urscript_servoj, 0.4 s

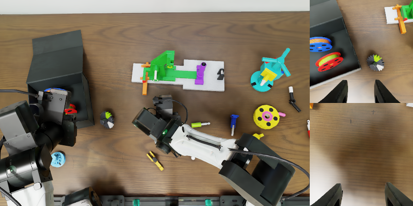R joints 55 109 60 -22 28 45, 289 16 46, 55 -4 -83, 6 -99 9, 43. L joints 19 50 58 -61 19 24, 234 277 260, 65 -10 -75, -16 -99 -1, 27. Camera 42 40 915, 33 2 -94, 0 -100 -2
servoj([0.9605, 1.8978, 1.0414, -0.3897, 0.4856, 0.7909]) # right
rq_move(134) # right
servoj([0.3368, 0.8804, 1.0195, -1.0602, 0.3359, 0.4197]) # left
rq_move(181) # left

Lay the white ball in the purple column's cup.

servoj([0.9183, 1.7521, 0.9952, -0.5991, 0.2931, 0.8121]) # right
rq_move(132) # right
servoj([0.3349, 0.8788, 1.0282, -1.0697, 0.3335, 0.4160]) # left
rq_move(180) # left
